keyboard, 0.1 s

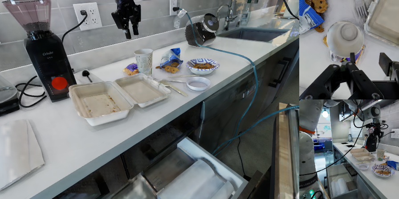R -79 104 636, 7 99 9, -57 12 -82, 41. Camera 301, -4 56 83, 100 8 0

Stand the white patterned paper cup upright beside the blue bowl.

> d1 f3
